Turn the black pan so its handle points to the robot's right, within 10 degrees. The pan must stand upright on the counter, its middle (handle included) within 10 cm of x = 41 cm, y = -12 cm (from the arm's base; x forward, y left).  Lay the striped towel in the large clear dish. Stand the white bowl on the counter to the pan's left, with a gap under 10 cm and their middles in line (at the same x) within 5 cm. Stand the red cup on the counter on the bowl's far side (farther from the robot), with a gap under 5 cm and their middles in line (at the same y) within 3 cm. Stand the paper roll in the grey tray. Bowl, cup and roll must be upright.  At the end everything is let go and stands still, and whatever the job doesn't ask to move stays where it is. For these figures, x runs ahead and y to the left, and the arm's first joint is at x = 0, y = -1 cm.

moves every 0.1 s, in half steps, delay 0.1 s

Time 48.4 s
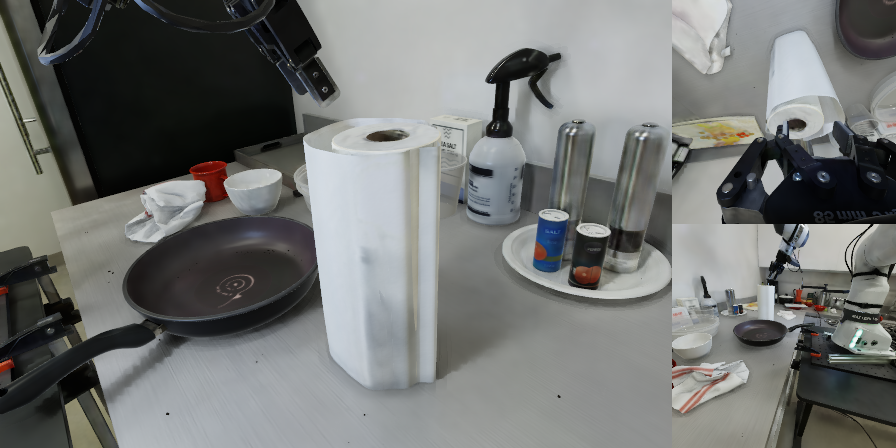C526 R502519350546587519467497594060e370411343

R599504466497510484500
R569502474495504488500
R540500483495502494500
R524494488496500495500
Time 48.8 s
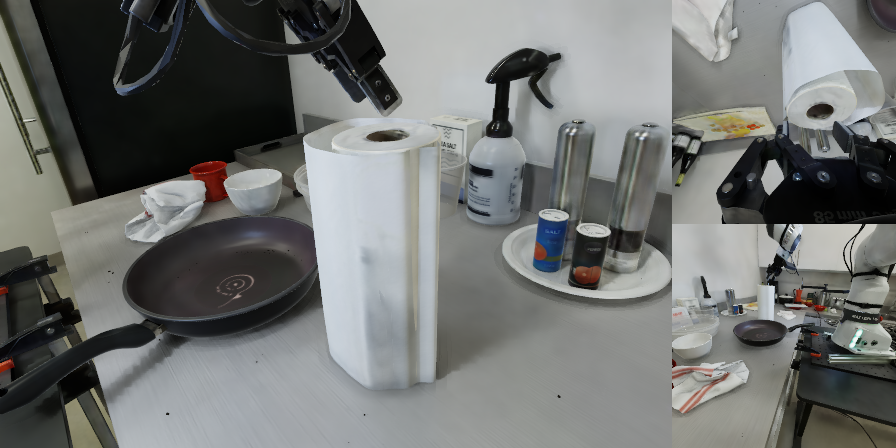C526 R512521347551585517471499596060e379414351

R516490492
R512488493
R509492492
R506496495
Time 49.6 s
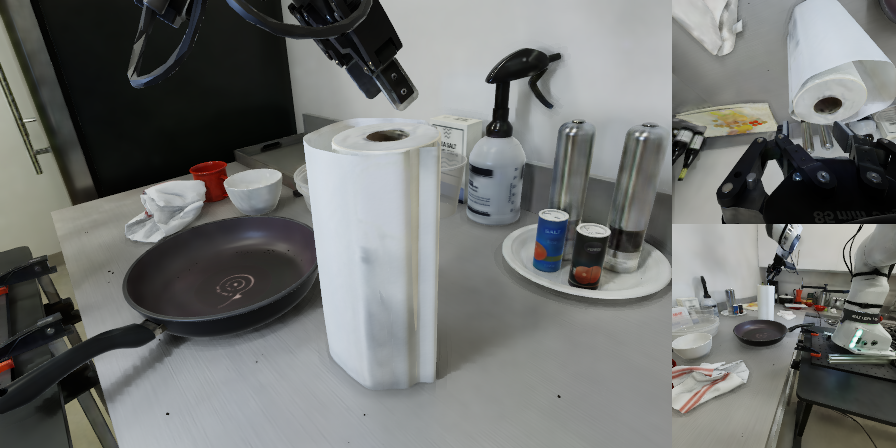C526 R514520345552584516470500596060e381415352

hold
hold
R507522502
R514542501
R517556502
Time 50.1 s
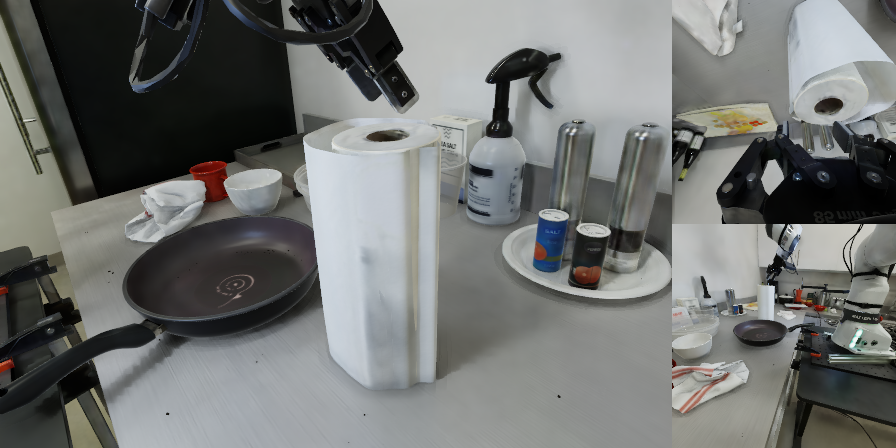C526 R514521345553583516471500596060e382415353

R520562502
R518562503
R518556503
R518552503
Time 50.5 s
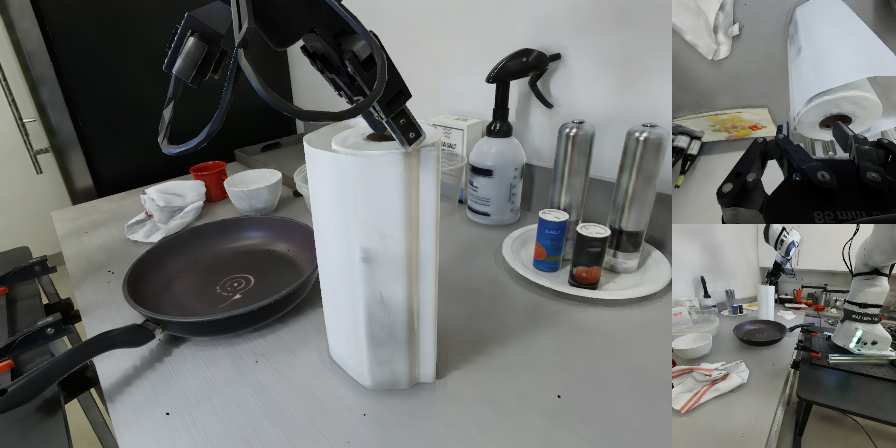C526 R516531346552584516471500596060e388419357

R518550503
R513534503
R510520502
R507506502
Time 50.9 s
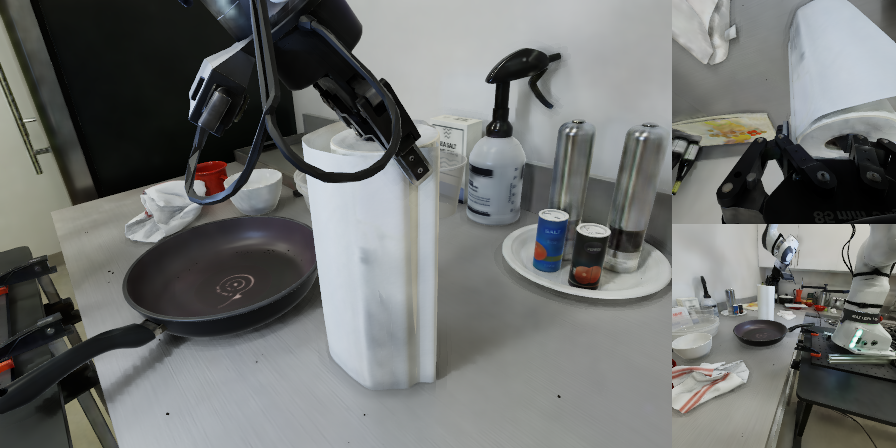C526 R517537346552584515471500596060e393421360

R504498502
R501498502502500499460
R501498502502500499460
R500498503500500500460
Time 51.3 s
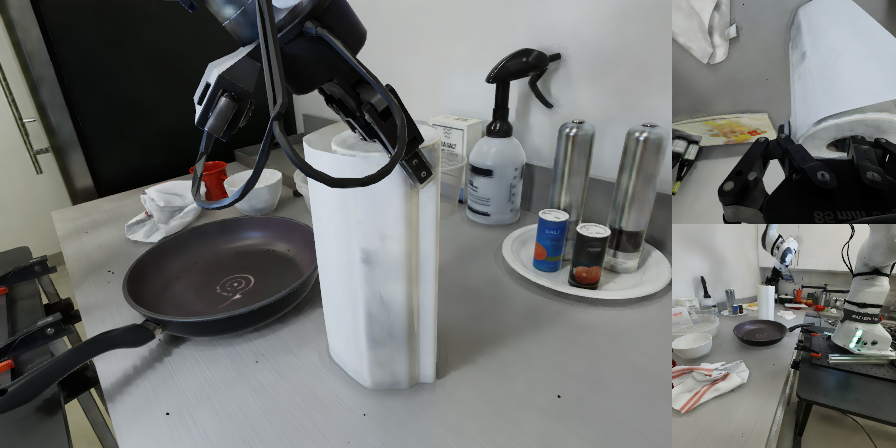C526 R518537346552584516471500596046e393422360

R498498501500500500460
R496500501500498500464
R496500501500498500465
R496500501500498500465
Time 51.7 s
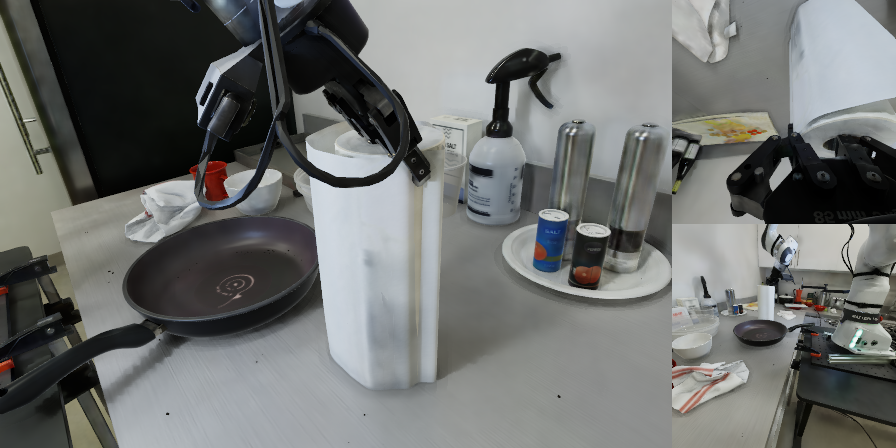C526 R518537346553584516471501596035e393422359

R496500501500500500465
R496500501
R496500501
R496500501
R496500501
R493472501
R493444501
R493394501
R491350502
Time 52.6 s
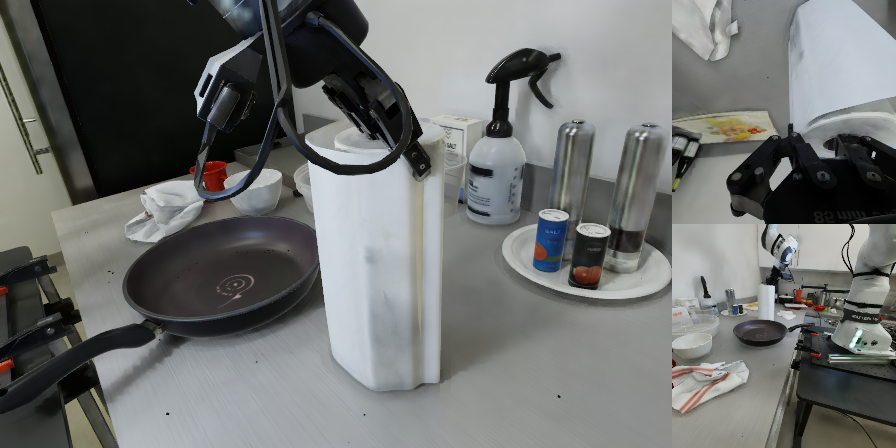C526 R519533345552584514470503595035e390420358

R488338507
R480346511508502501490
R473402512509500505490
R472450507509500508490
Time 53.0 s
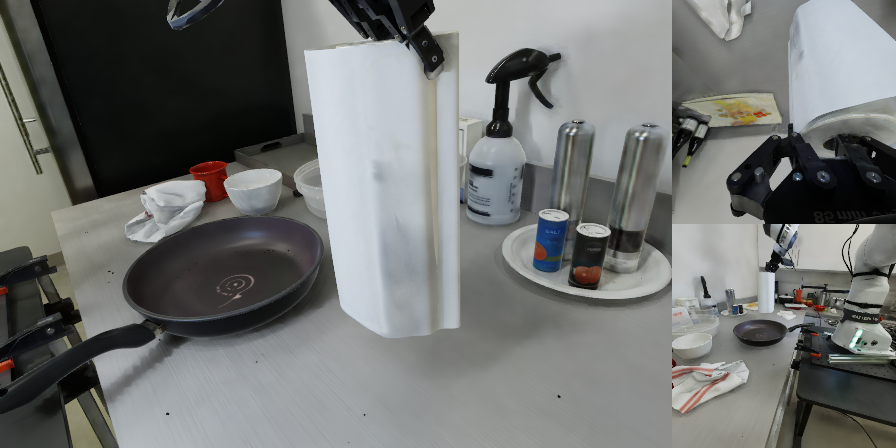C526 R521510345555582513470504595035e381415352

R475486505506500508490
R483504504504502507490
R488506505504502507490
R491502505502502506490
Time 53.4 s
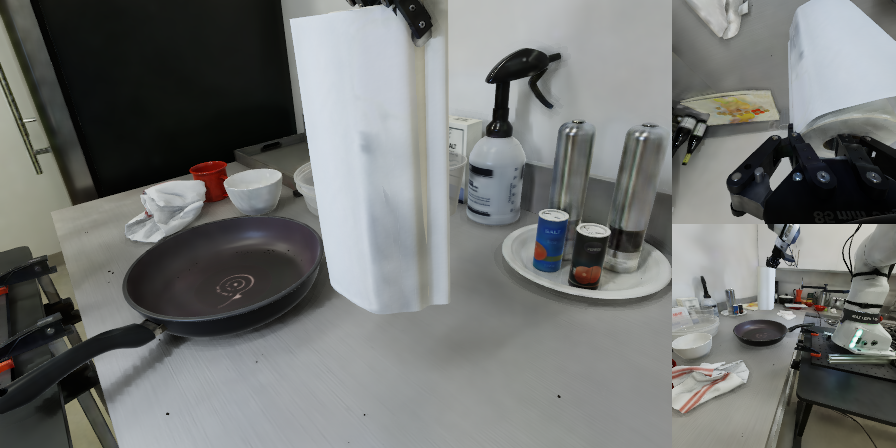C526 R518508346554583515470502595035e377413349

R494498502
R497496500
R497494500
R500494500
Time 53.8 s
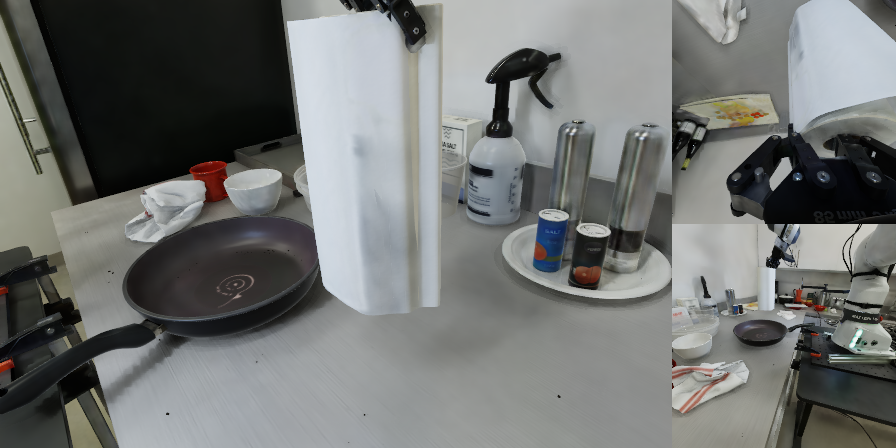C526 R517509346553584515471501596034e377413349

R501494502
R501496502
hold
hold
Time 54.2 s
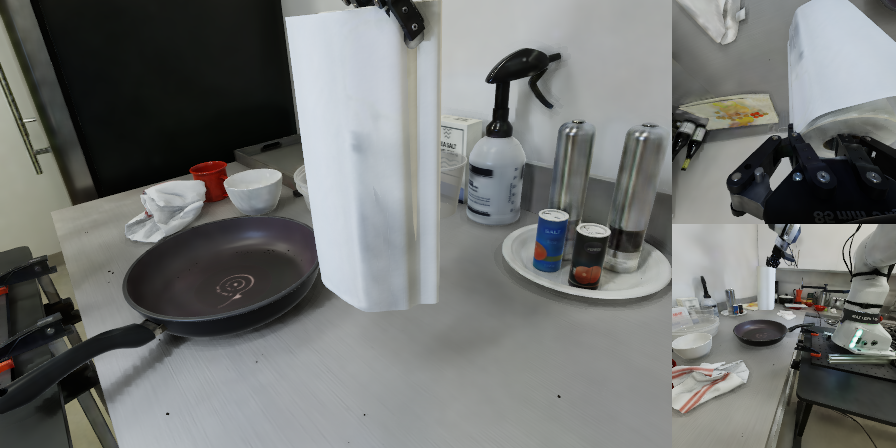C526 R517508346553584516471501596034e377413349

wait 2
R490500544
R477500589
R462500637
R452498666
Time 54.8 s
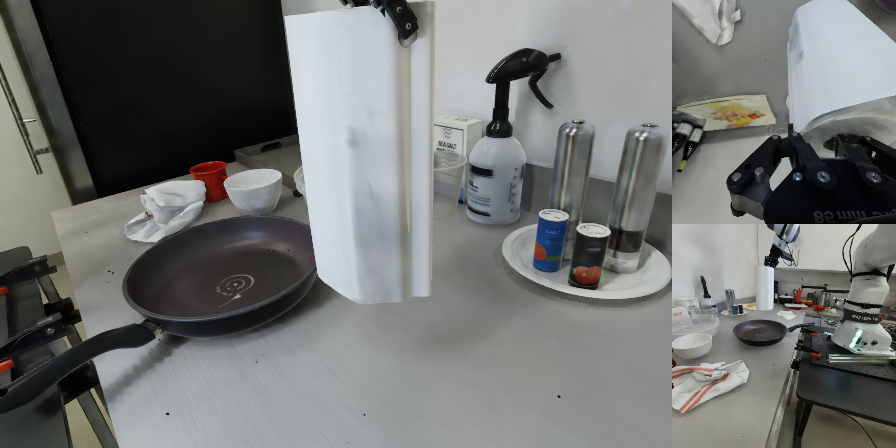C526 R516508355551585515470501595034e375412349

R445498676
R443496676502502496490
R443494671
R445494666505502496490
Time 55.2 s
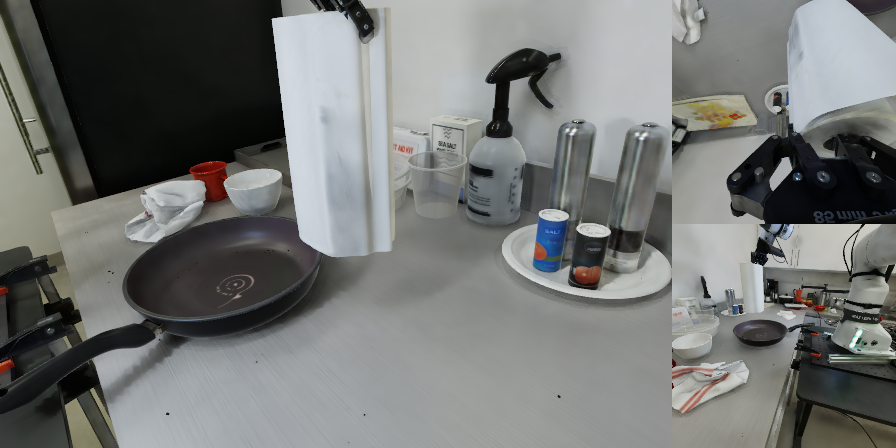C526 R508508383550586514470502595034e372411350

R448494667505502496490
R449496668505502496490
R450498670
R454500672
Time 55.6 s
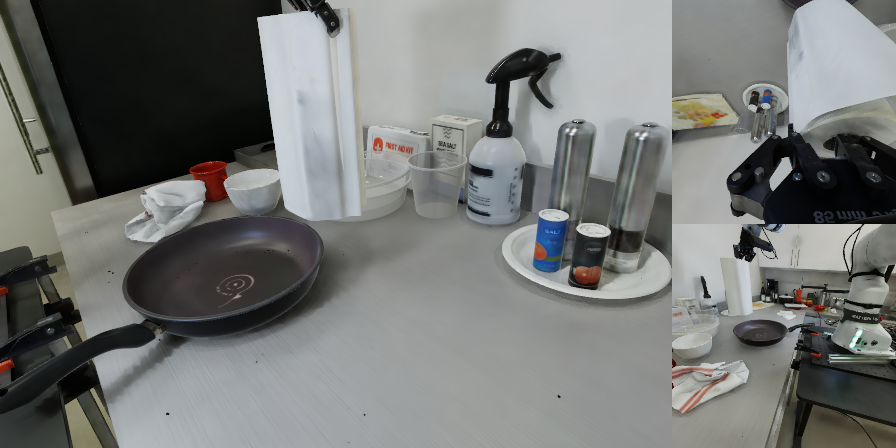C526 R499507409551585515470501595034e370411352

R460500672
R466504673
R468508676
R471510679
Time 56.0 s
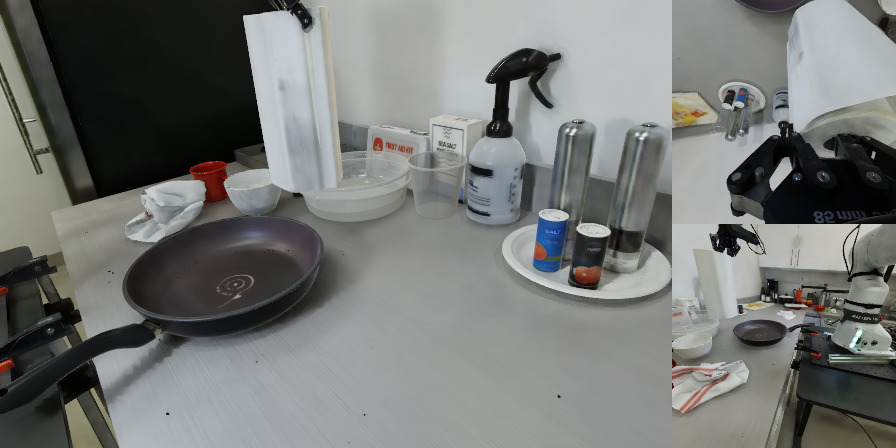C526 R489506434551584517469499595034e370412358

R470512682
R472512683
R473514685496502501490
R474514686
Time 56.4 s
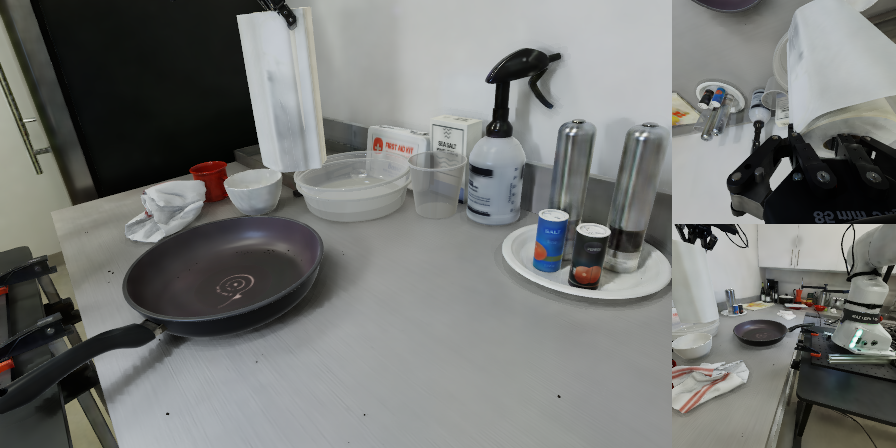C526 R481505460551584517469499595034e372415369

R474516689
R472518693
R471522695
R470526697
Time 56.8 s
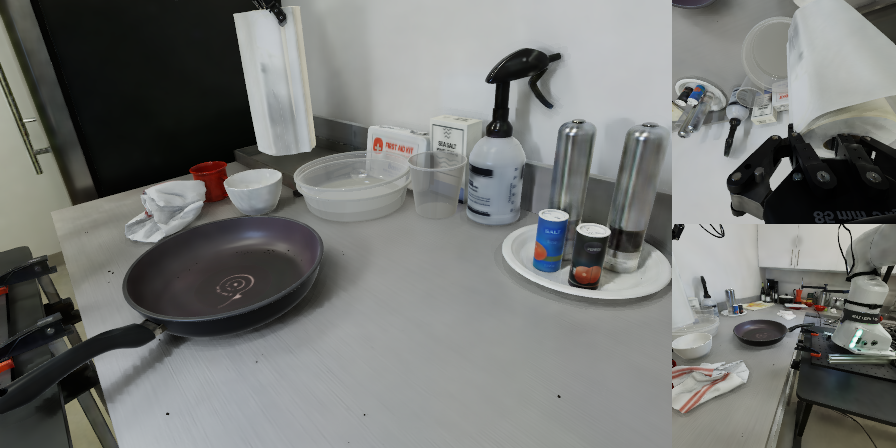C526 R475503486552584516469501595034e374421382

R490560689
R510592680501502507490
R545636647501502507490
R572666617501502507490
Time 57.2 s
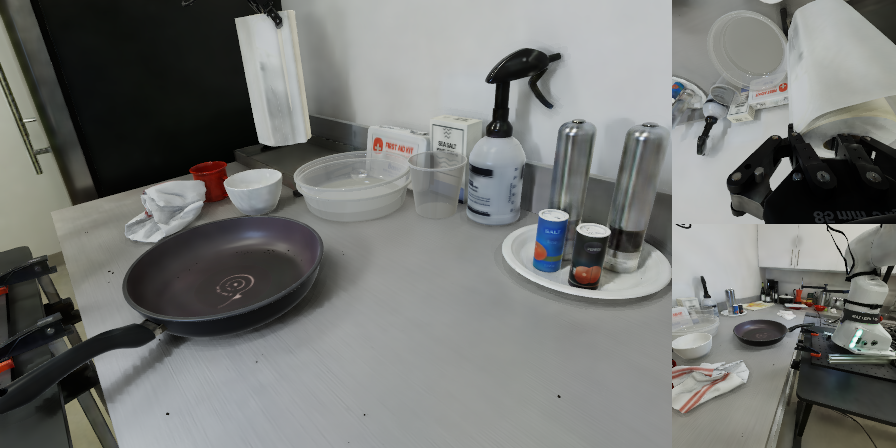C526 R472508509553584515470502595034e378434397

R577664587499502506490
R573648570501500507490
R549616553504498507490
R527590542504498507490
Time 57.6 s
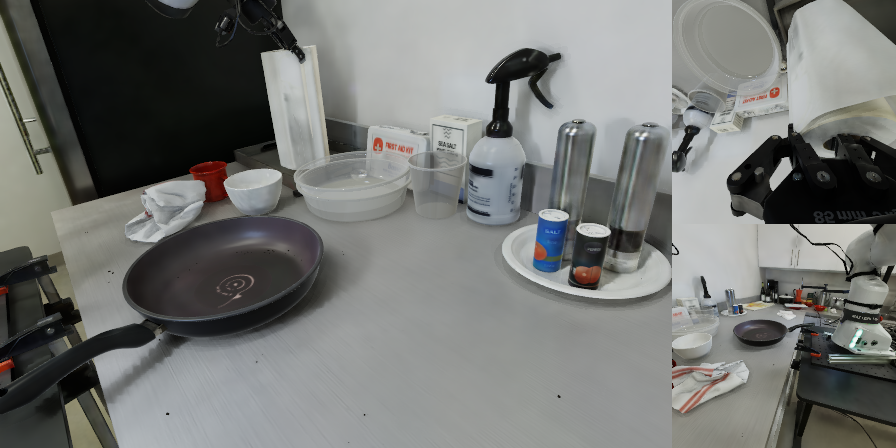C526 R482528517553584513472503596034e384450409

R510562531504496507490
R500542526505496509490
R498534520505496509490
R497532515503496510490
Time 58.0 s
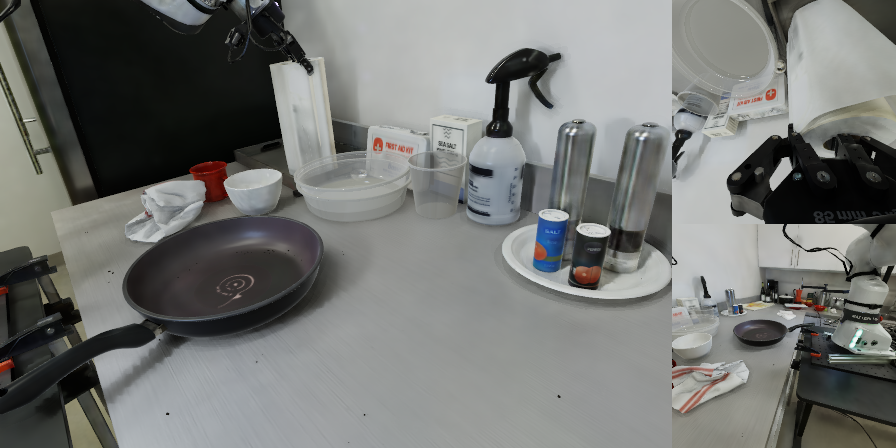C526 R484531519554583513472503596034e387456411

R497534513503496510490
R496538511503496510490
R498534510502496509526
R501524507501498504526
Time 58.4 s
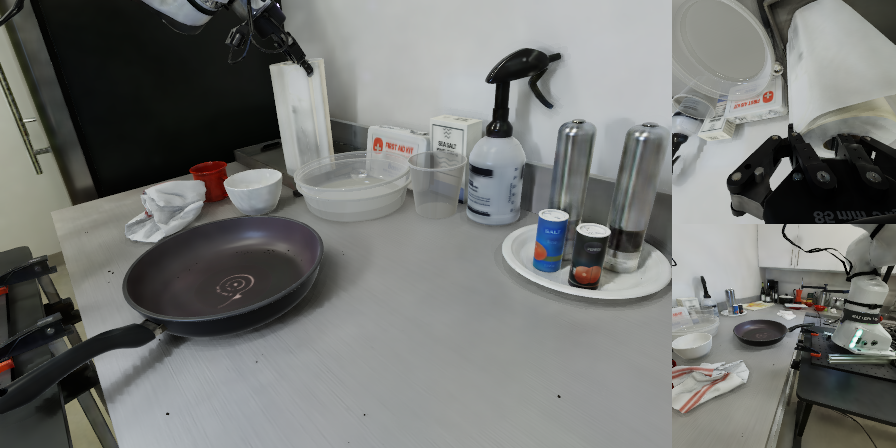C526 R484534520551585514471502596034e387457411

R501510507501498502526
R498504504501498502518
R495502504500500500508
hold
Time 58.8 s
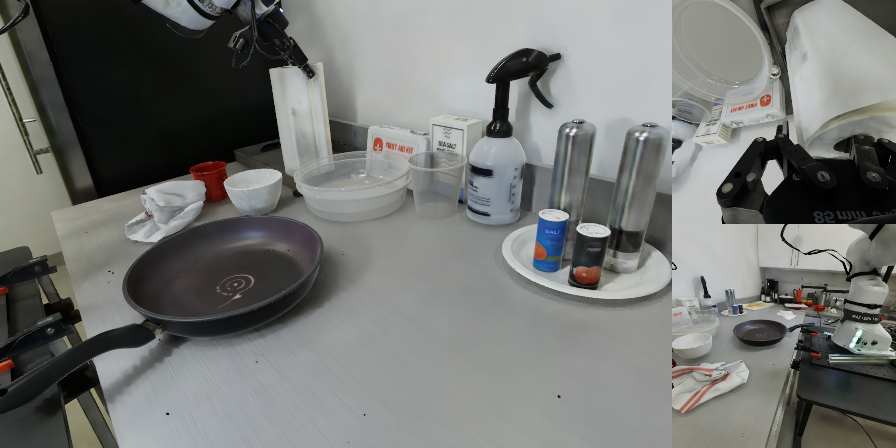C526 R484535521550585515470501595060e388459412

hold
R499502496
R499502496
hold
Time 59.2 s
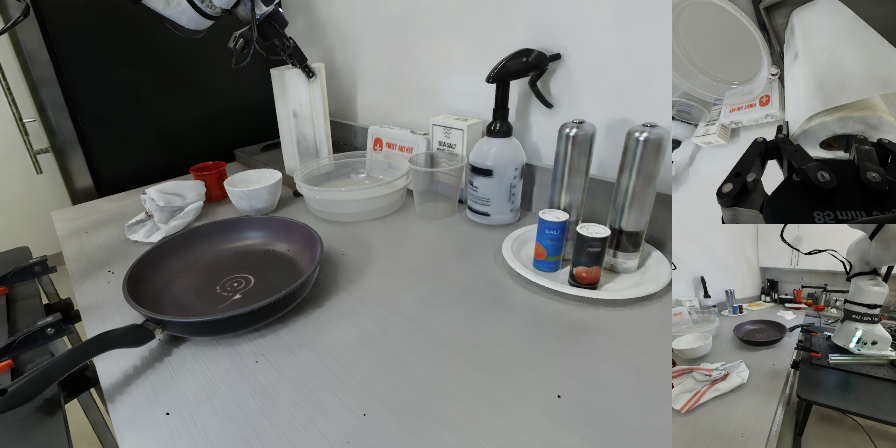C526 R484536521550585515470501595060e388459412

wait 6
R499500496
hold
hold
hold
hold
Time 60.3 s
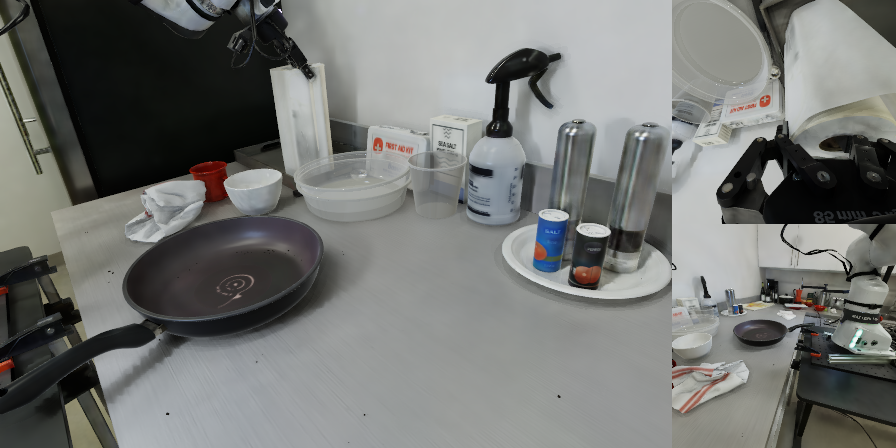C526 R484536521550585515470501596060e388459412

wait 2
R491462495
R482428494
R462406456498496501506
R444398416495492507506
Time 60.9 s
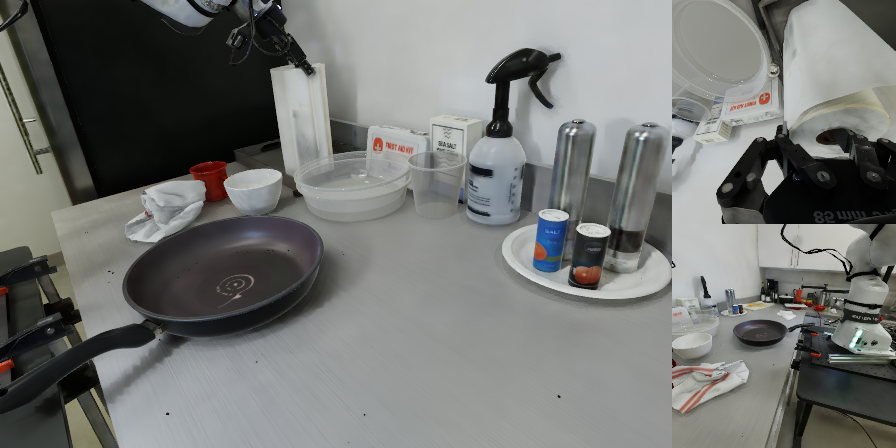C526 R483530522551584516470500595062e386454410

R434438365490488510500
R428478334487480513500
R424516312486476514500
R418544301483474517500
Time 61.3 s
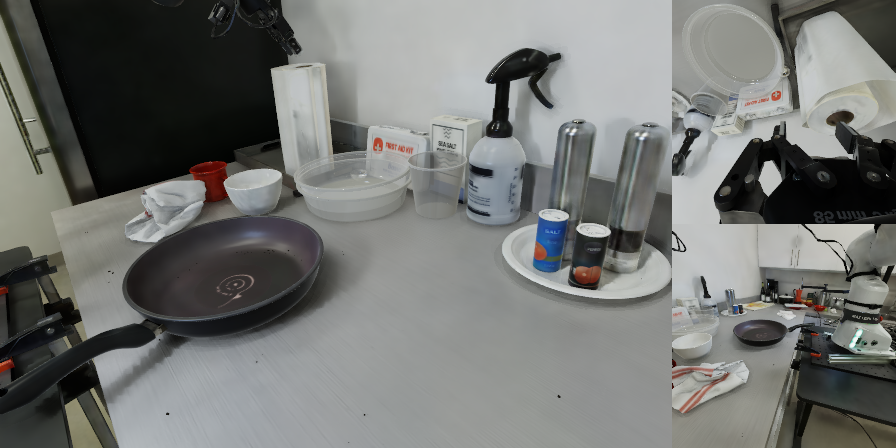C526 R477521505547587516466501594066e382437399

R412556298484472518500
R413546308486472517500
R415532317490470516500
R417522325491470515500
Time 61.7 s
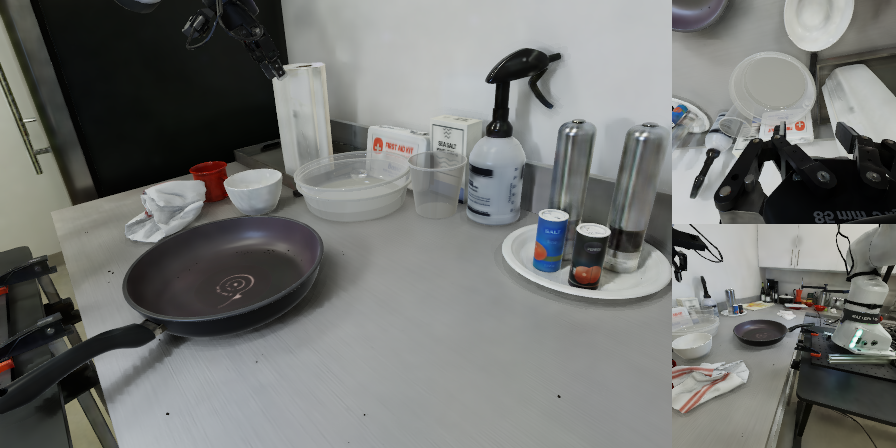C526 R468532476538592511457507590066e378424384

R420518330491470515500
R423518333493472514500
R427520338494472515500
R430522342494472515500
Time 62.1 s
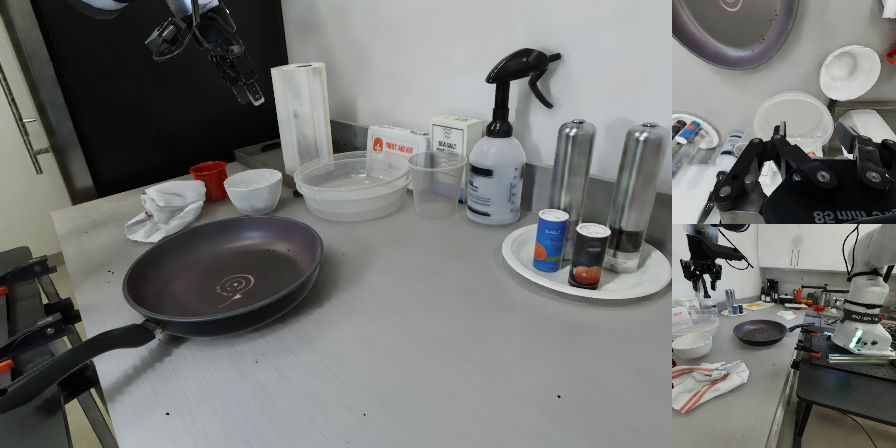C526 R458538449529595509446509584066e373416370

R435524344496472514500
R440522348495474512500
R444524347496474511500
R448524348496474511500
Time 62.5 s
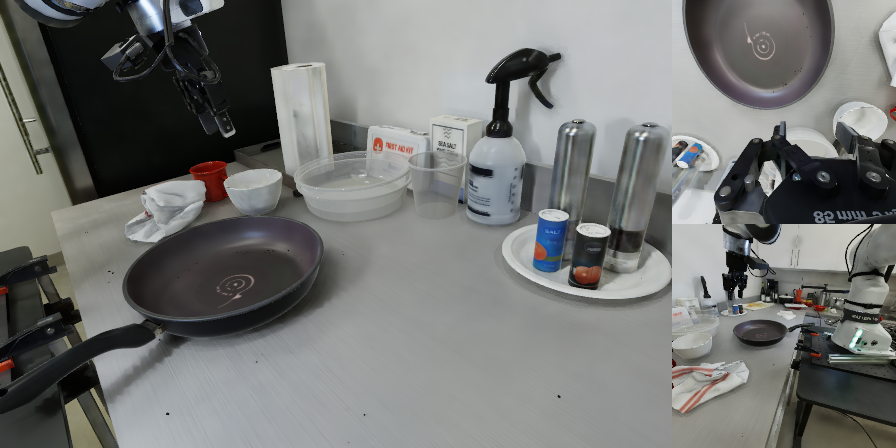C526 R448546424519598505436508577066e368412358

R451526349496474511500
R455528351495474509500
R459530352496474508500
R462532353496474508500
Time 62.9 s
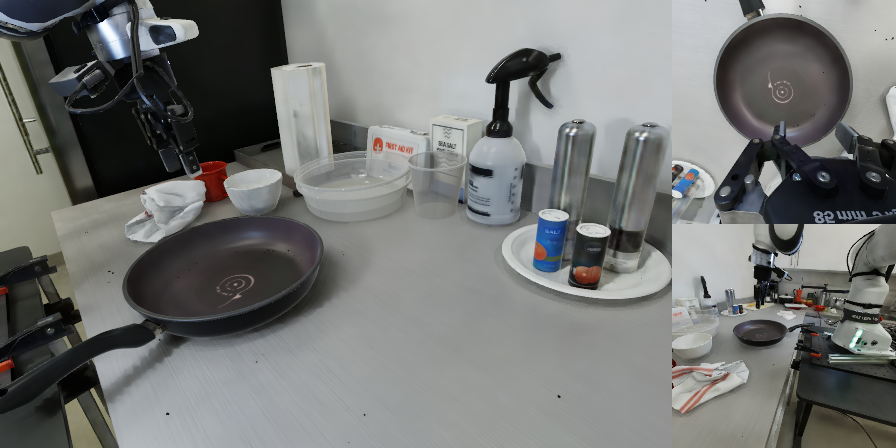C526 R438554399510599502428506569066e364410349

R466534352496474508500
R470534349495474507500
R474534348494474505500
R475536347494474505500
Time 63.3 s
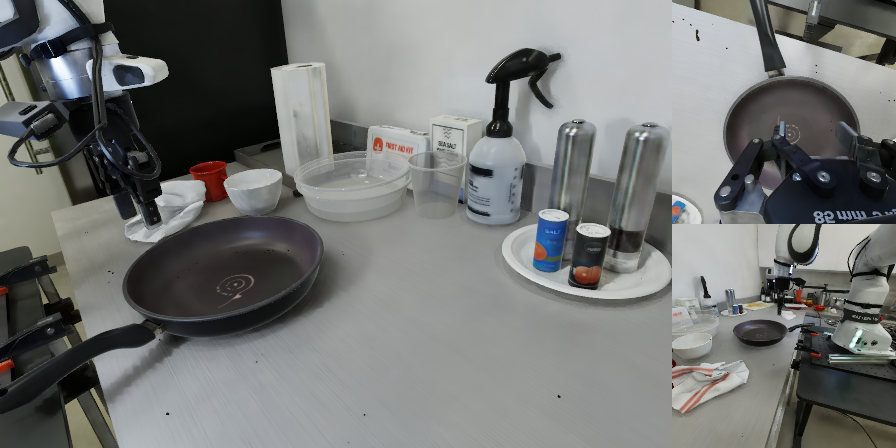C526 R428562376502600498421503561066e362410343

R477538346494474505500
R479540344492474506500
R487536355493476504500
R495536367491478502500
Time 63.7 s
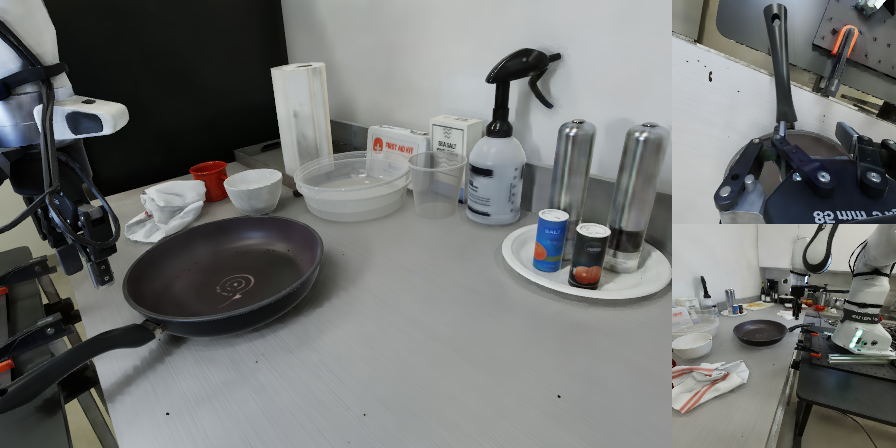C526 R420569354496600495415499552066e362410339

R509524407493484501500
R522512441493488498500
R532502466495492497500
R538498477496492495500
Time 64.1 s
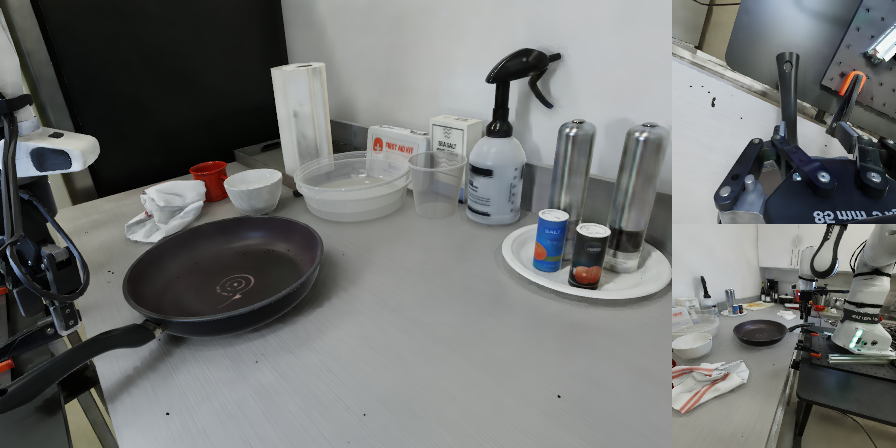C526 R416573345494600493412498548066e365410338

R539496478498494494500
R539494478498494494500
R536496478496496495500
R526496481
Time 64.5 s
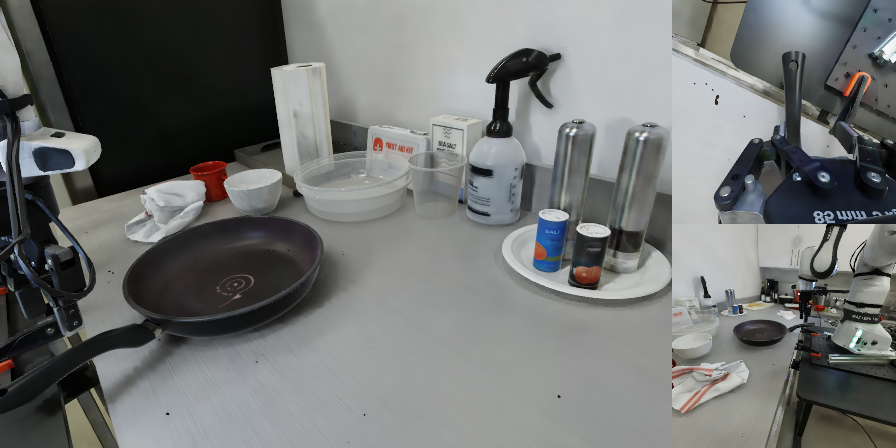C526 R419572343496600493412500547066e366410339

R517498489
R506500498
hold
R498500504
